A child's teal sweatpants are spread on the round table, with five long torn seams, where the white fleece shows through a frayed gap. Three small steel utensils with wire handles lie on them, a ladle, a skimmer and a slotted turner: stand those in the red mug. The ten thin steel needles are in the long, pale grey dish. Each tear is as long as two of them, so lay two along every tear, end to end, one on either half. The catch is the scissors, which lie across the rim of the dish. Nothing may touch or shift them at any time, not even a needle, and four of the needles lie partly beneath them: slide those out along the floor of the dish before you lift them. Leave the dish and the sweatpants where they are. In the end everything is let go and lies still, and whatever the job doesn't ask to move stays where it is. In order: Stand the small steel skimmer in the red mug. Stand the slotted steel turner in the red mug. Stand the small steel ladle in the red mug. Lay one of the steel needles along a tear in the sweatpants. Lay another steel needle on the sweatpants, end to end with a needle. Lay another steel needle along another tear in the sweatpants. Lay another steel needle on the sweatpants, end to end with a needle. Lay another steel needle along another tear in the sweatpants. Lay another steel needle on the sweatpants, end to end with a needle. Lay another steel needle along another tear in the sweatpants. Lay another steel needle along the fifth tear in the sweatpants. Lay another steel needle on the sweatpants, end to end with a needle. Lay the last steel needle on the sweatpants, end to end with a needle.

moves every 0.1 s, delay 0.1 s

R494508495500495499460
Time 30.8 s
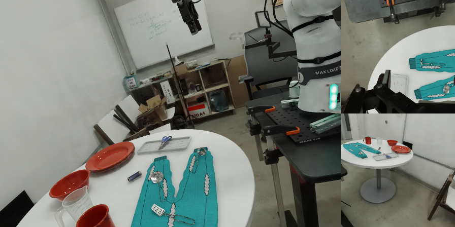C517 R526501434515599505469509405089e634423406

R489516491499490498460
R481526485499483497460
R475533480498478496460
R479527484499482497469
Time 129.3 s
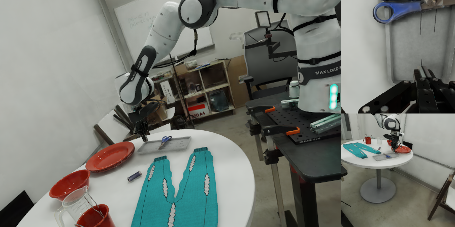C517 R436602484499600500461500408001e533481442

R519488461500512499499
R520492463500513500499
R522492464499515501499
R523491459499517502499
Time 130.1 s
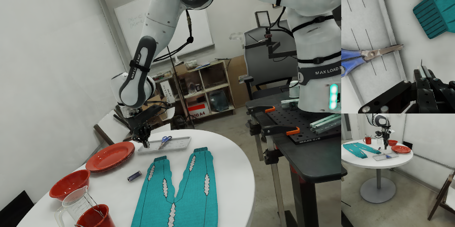C517 R442601460502600501439502421001e534468430

R526488468498513502499
R528487467499513502499
R531487467499515502499
R534488462499517502499
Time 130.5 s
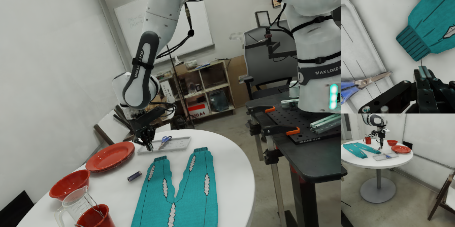C517 R448601450502600501429502429001e535462425

R529488470499513502499
R530488468499513502499
R531487467498515502499
R534488463498517502499
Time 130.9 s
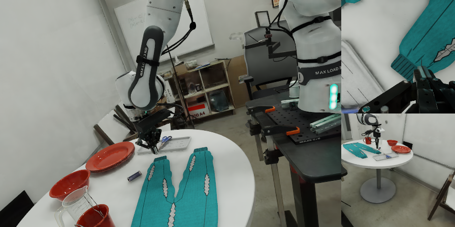C517 R454601440502600501421502439001e537457419

R529488471499513502499
R530487469499514502499
R531487467499515502499
R533488463499517502499
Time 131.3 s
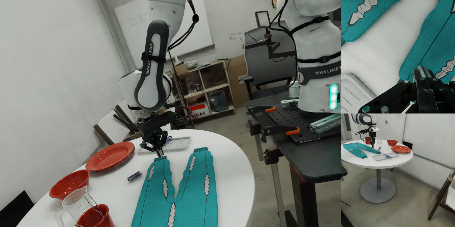C517 R461601430502600501413503451001e540453413

R528488471499513502499
R529488469499513503499
R530488468499515503499
R533488465499517502499
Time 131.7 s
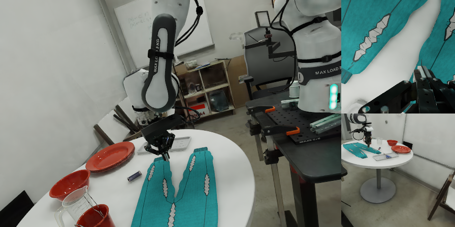C517 R467601420502600501407502463001e542449407

R528488472498513502499
R528488470498514502499
R530488470499515502499
R533489466499517502499
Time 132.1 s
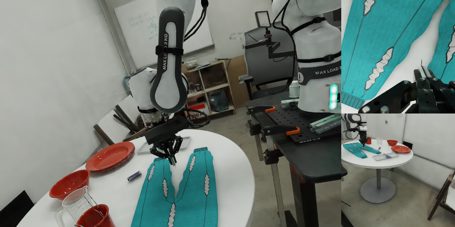C517 R474601410502600501403502475001e545447402

R527489472499513502499
R528489470499514502499
R529488470499515502499
R532488466499517502499
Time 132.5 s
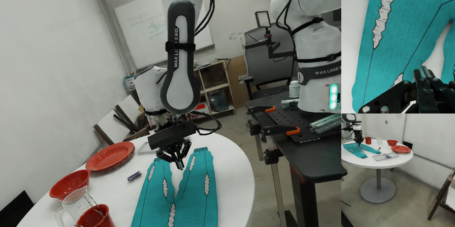C517 R481601401502600501401503489001e548445396

R526488474498513502499
R527489472498514502499
R528489471498515502499
R530489469499516502499
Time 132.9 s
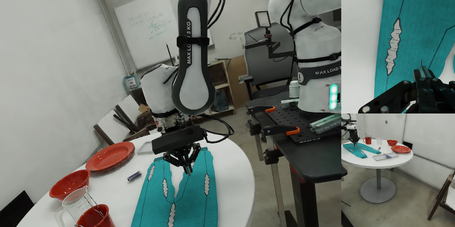C517 R487600391502600501400502502001e552443391

R526489474499513502499
R522497480499510503499
R517502487499508503499
R514507493498507502499
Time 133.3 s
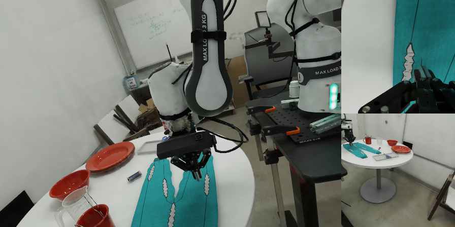C517 R493601382502600501401502513001e555442386

R512509494498506502499
R508511496498504501499
R506511498499503501499
R504510499
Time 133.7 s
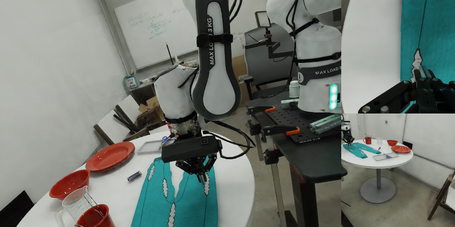C517 R496604380502600501401501517001e554443384

R501509499498502502499
R500506498498502502499
R499506498498502502499
R498507498498502502499
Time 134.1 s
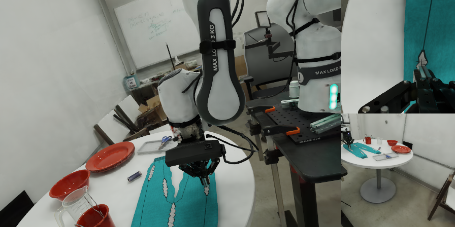C517 R497606380502600502402501517001e553445383

R498505498498502501499
R498503498497501501499
R498501498497501501499
R498500498497501501499
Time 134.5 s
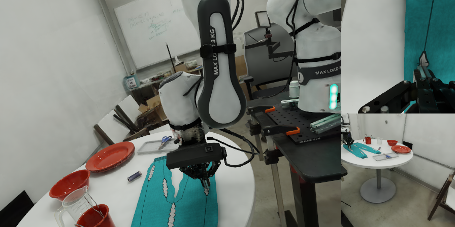C517 R497608380502600502402501518001e552446383

R498499499498501502499
R498499499
hold
hold
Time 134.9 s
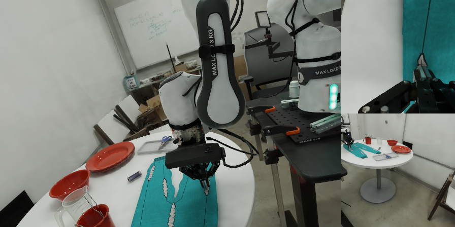C517 R496608380501600501402500519001e552446383

hold
hold
R502499501
R502500500
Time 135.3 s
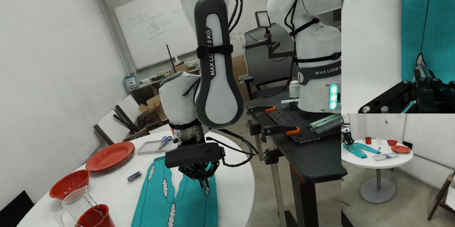C517 R496608380500600500402500519001e551446384

R502500500
R502499500
hold
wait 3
R500499500500500500514
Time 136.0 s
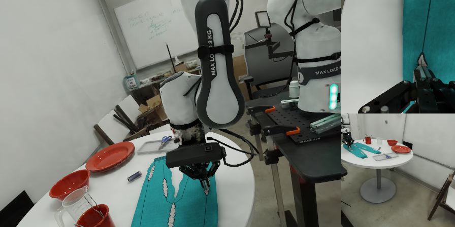C517 R496608380500600500402500519001e551446384

R500499500500500500512
R500488500500495500510
R500477501500490500500
R497468513500484500500
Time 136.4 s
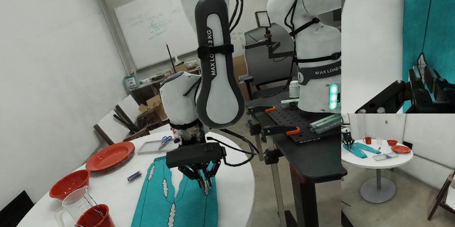C517 R496608380500600500401500517013e552446385

R496462527500478499500
R496469541500476498500
R496478549500476497500
R498488544500481497500
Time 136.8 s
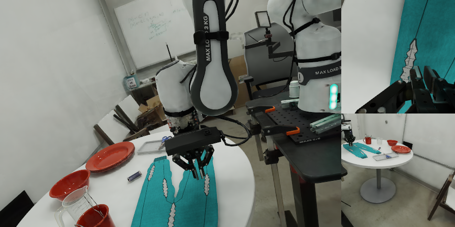C517 R493600386498600500400498497012e555441389

R498494543501481497500
R498496541501479497500
R498497532500482497500
R496497535500481497500
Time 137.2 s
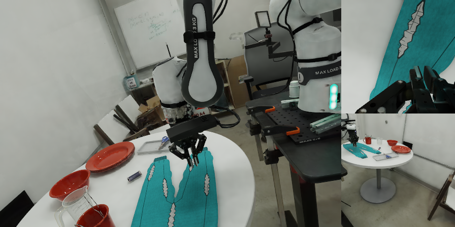C517 R491599400498600500402498478012e554439397

R494496538500479498500
R494496533500482498500
R491496536499481498500
R489496538499480498500
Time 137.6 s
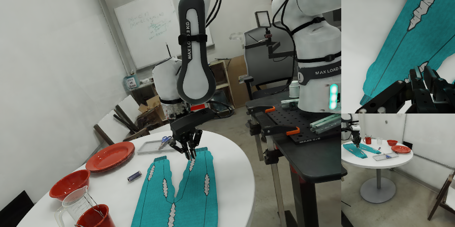C517 R490599411499600501408499461012e552439403

R490497532499482498500
R490497537500481498500
R489499539500479498500
R491500533500482497500
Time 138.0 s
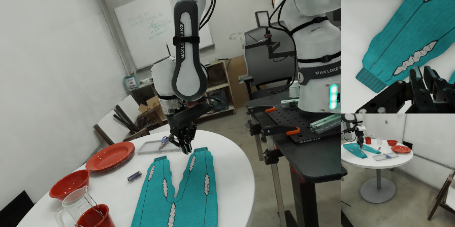C517 R488598422498600500417498445012e551440411

R490501537500481497500
R489502540500480497500
R489503534500482497500
R489505539500481497500
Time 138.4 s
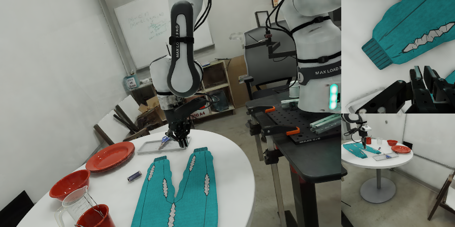C517 R485597432498600500428498431012e551440417

R488506541500479497500
R489506536500482497500
R489506540500482497500
R488506541500480497500
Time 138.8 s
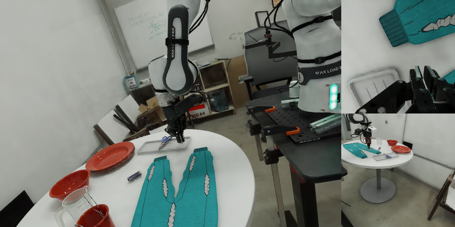C517 R483596443498600500442498419012e551441424

R489506536500482497500
R489507535500483497500
R490507532500485497500
R491507529500486497500
